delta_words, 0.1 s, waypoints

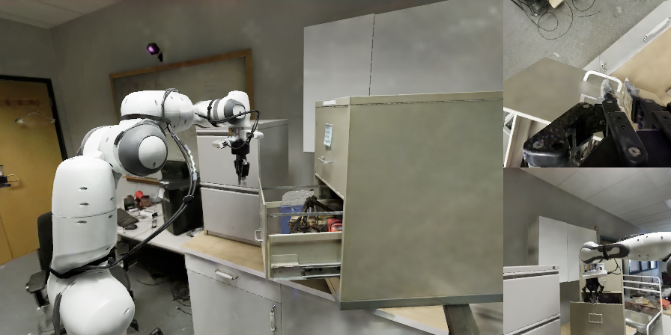R -48 275 937, 1 100 -9, -34 9 94, 17. Camera 739, -1 22 97, 100 4 0

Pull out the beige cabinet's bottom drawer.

R right 56 up 16 away 23 tipaway 3 cw 10 tipleft 1 close 9
